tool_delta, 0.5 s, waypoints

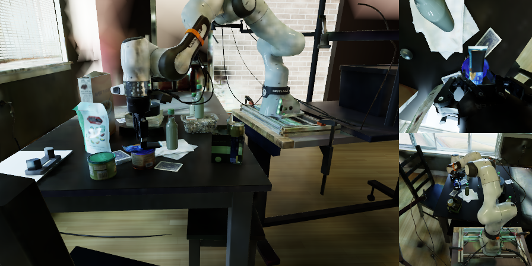R -204 316 845, -1 100 1, 40 1 -91, 65. Camera 402, 0 32 95, 100 0 0

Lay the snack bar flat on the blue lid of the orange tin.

R503502377498501500501
